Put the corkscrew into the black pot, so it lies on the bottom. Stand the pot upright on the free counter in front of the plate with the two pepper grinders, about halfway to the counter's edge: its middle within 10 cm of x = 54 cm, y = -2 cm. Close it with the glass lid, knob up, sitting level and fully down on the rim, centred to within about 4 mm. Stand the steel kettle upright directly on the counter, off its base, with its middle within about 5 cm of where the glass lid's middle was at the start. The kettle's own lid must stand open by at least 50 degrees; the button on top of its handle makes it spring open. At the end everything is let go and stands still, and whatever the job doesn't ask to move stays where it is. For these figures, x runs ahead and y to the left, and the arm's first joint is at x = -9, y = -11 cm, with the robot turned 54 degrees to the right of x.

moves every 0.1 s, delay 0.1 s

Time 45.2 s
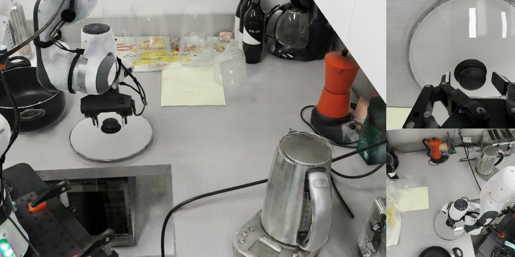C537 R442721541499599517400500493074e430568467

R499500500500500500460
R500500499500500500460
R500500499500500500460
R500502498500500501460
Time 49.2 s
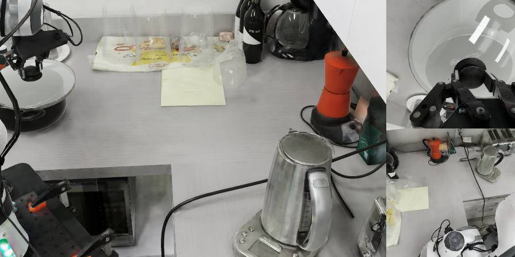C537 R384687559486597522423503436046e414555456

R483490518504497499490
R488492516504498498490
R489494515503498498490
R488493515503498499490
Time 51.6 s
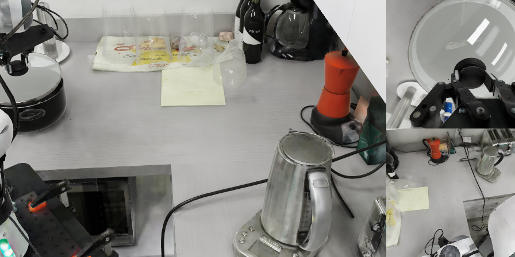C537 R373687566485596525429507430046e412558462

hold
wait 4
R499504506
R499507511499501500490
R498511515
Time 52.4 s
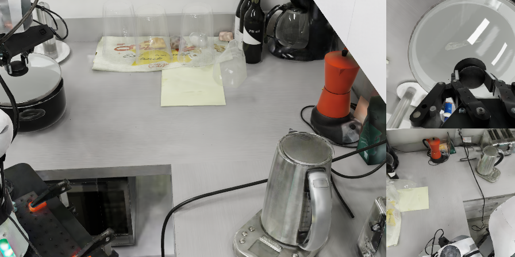C537 R373687566485596525428507430046e412558462

R496514519498500500490
R495518517497499500490
R496521513496499500490
R497520508495499500490
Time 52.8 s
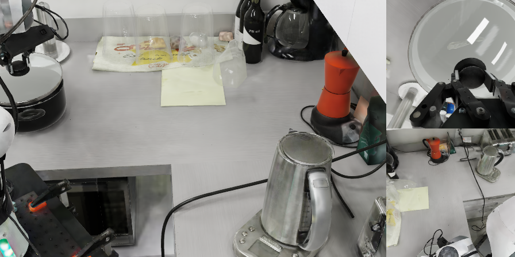C537 R373688568486596525428508431046e411559464

R499518505494499500490
R499515504494499499490
R500514504494499499490
R499513504494499499490
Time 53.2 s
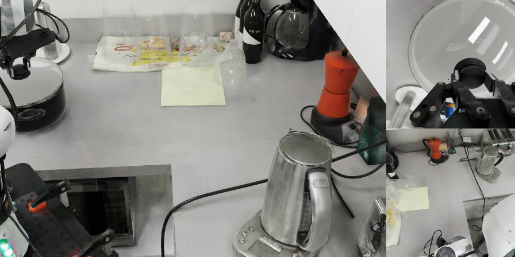C537 R373691568486596522428505431046e412561466

R499514505494499499490
R498515506493499499490
R498516507493499499490
R497516508492499499490
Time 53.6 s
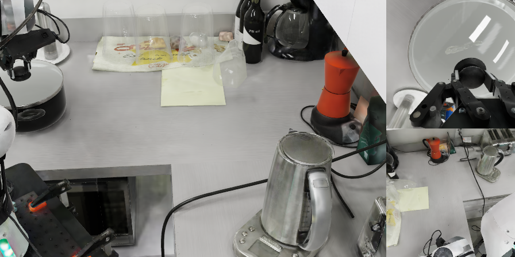C537 R373693568487597519428504431046e412562467

R497517508492499499490
R498515507494499499490
R498514506495499499490
R498513505496499500490
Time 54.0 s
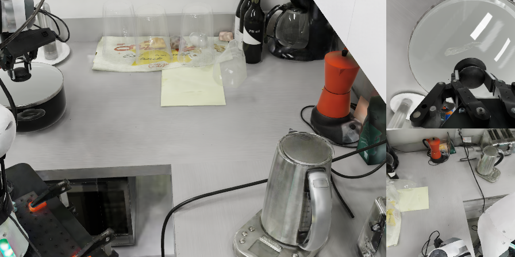C537 R373694569488598516428502431046e412563469

R499513504496499500490
R499513503496499500490
R499513503496499500490
R499512503497499500490
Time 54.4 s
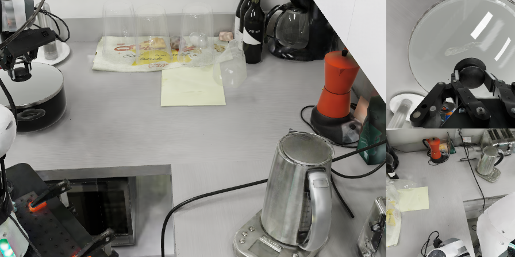C537 R373694569488598514428501431046e412564470

R499511502
R499509501
R499508500
R499507498
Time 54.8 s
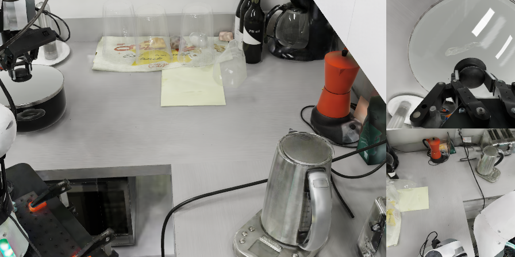C537 R373696571488598513428500430046e412566472

R500504497
R500504497
R500501497500500500520
R500498497500500500520
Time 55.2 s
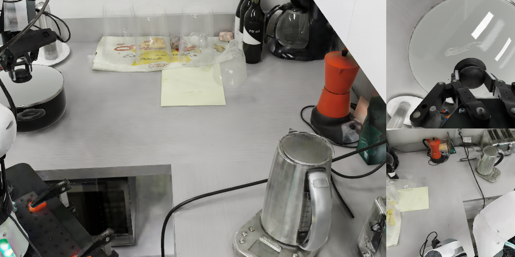C537 R372696571488598512428500430046e413566472

R500498497500500500520
R500497497500500500514
R500478497499499499505
R500458497499498498500
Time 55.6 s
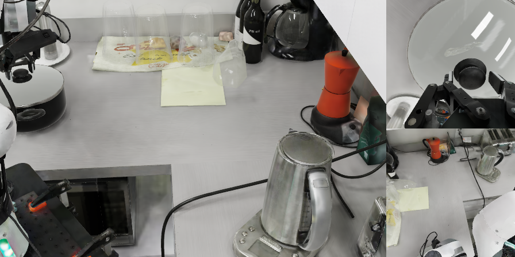C537 R372696571488598512428500430067e413566472

R512453488497496496500
R524452477496494495500
R534458468495493494500
R541468461495493494500
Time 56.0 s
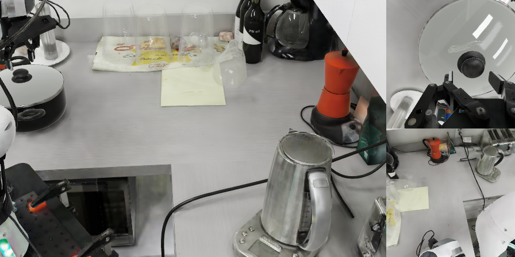C537 R375687572491599510431501428067e412563469

R542478455495493494500
R542484452495494495500
R532488457496495496500
R532488457496495496500
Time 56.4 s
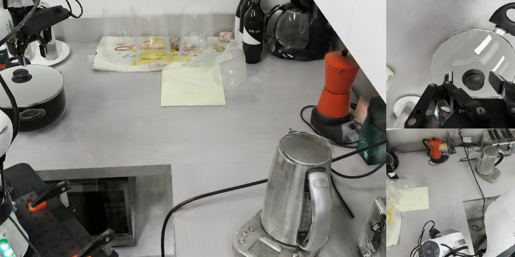C537 R387682566496600507435502424067e413558462

R533487456495494496500
R538486453495494495500
R531486459496495496500
R532486458496496496500
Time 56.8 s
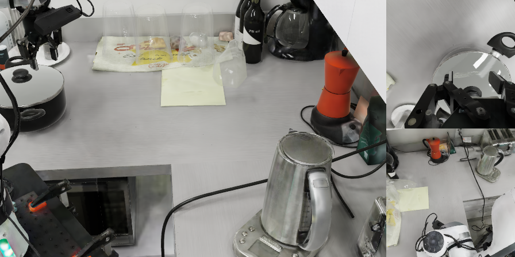C537 R398681559499600503440502420067e413554456

R533487456496495495500
R537487454496494495500
R531488459497496496500
R532488458497496496500
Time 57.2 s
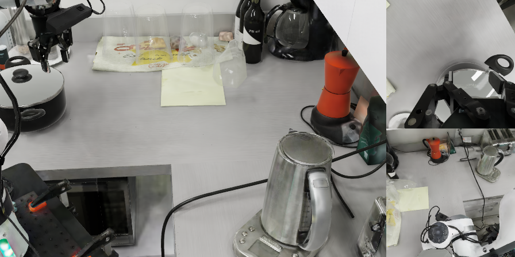C537 R408679552503600500444502417067e412551451

R534488457496495495500
R538487455496495494500
R532488460496496495500
R533488459496496495500
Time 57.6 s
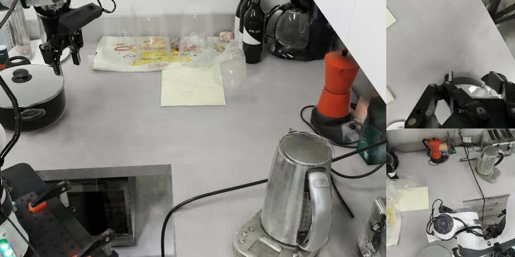C537 R418677545508600498448502415067e410549446

R534488458496495495500
R538488455496495495500
R532490460497496496500
R532490459497496495500
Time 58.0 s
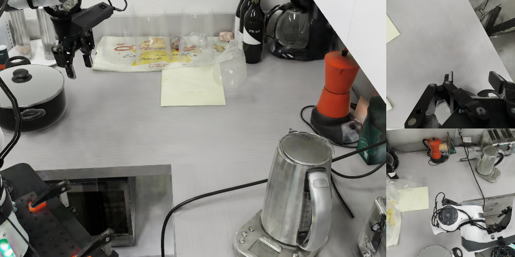C537 R428676538512599495452501412067e408547442

R533490458496495495500
R537490455496494494500
R532490460497495495500
R533491458497495494500
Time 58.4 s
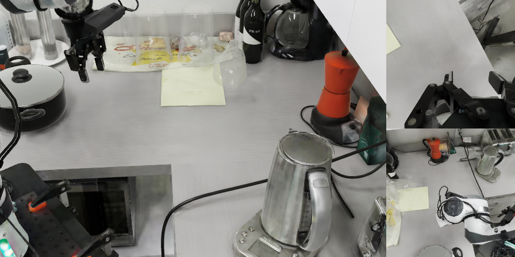C537 R438674531515599493456500410067e406546438

R534491457496494494500
R537492455496494493500
R530492460497495494500
R530493459497495494500
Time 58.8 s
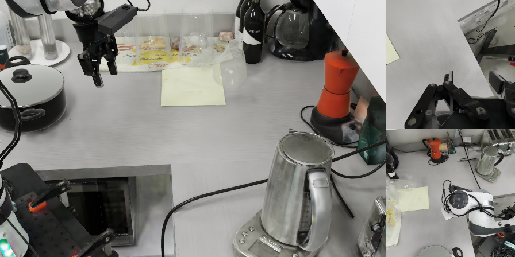C537 R448673523520597490460499408067e405545435

R531493458497494494500
R534494455497494494500
R528495461499495495500
R528495461499495495500
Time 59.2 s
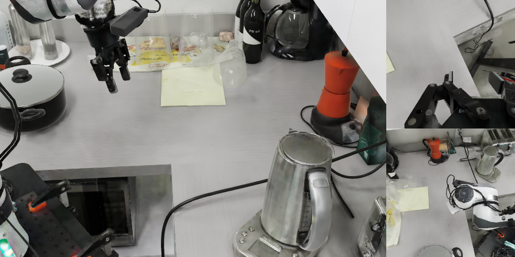C537 R458672515525596487464497407067e403544432

R528496460499494494500
R532496457498493494500
R525497462499494495500
R525497461499494495500
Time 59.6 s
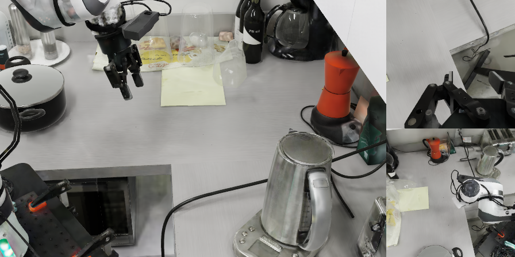C537 R467672506530594485468495405067e403544430

R526497460499494495500
R529498456499493494500
R522498462499494495500
R521498460499494496500
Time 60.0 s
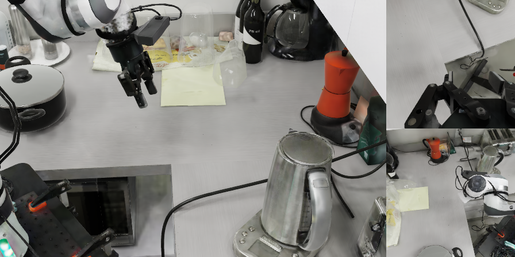C537 R477672498535592484473494404067e403543428

R522499459499494495500
R525499456499494495500
R519499461499495496500
R518500460499495496495
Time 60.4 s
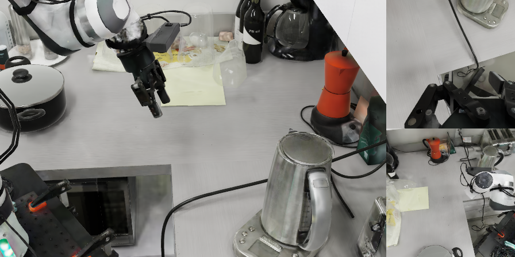C537 R486673489540590483477492403067e403543426

R519500460499494495495
R522500456499493495500
R515500462499495496500
R515501461499495496500
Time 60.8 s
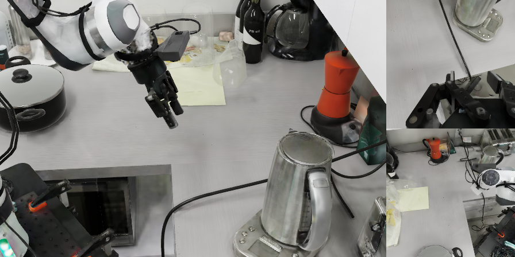C537 R494674479545588483482490402062e404543425

R515502461499494496500
R518504458499494496500
R512504465500496497500
R511506465501496498500
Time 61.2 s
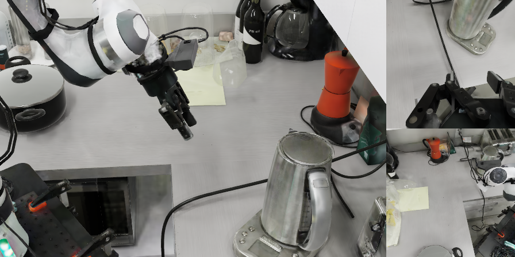C537 R503674469550585482488487402062e406543424

R512508466500496498500
R515510462500496497500
R511509469501497498500
R513509470501497498500
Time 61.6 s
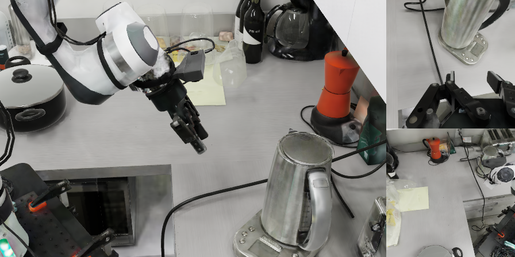C537 R509675458555582482492484402062e409543423

R517508470501496498500
R520508467501495498500
R515508474502497499500
R515509473502497499495
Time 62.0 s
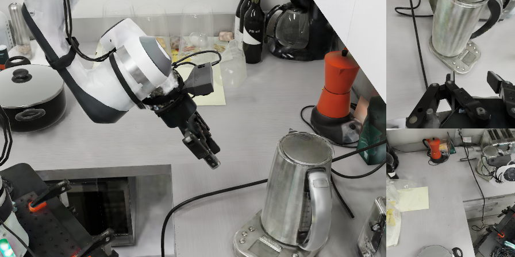C537 R516677448559578482496481402062e413544421

R517509473501496499495
R519509470501495498500
R514509475502497499500
R515509474502497500500
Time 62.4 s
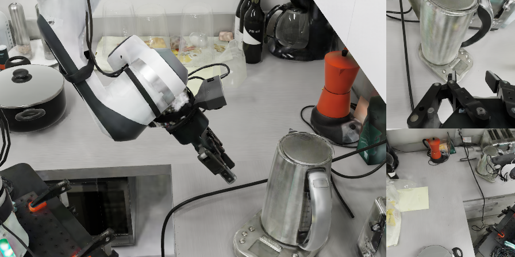C537 R524678438564575482499478403057e420545420

R516509474502496500500
R519509470502495499500
R513509476502496500500
R515510476502497500500
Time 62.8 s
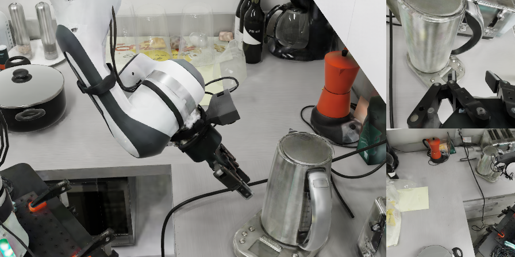C537 R532680428568571484503475403057e426547419

R516510477501496500500
R518510477501496500500
R516509478501497500500
R514510485502498501500
